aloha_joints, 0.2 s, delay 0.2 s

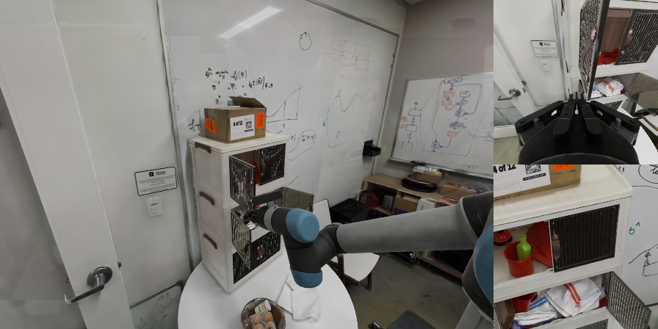R joints -172 -92 129 -195 -97 3, 543 186 611, 92 1 -38, 1 -100 0, 1. Camera -17 497 1009, 84 -45 -31, -47 -88 -1
[-2.996, -1.598, 2.255, -3.407, -1.692, 0.051, 0.01]

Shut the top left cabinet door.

[-3.053, -1.568, 2.222, -3.406, -1.649, 0.033, 0.00]
